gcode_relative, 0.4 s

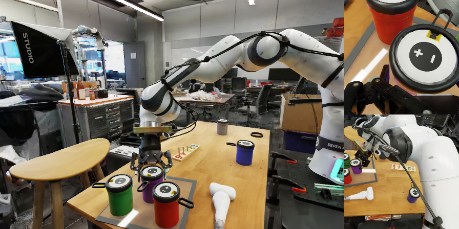R 570 393 61, -41 57 -71, 81 58 0, 82. Camera 251 832 426, 46 -86 -23, -88 -48 -1

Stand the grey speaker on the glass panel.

G91 G1 X23.0 Y-36.8 Z35.0 A0.1 B0.2 C-0.8 S82.8
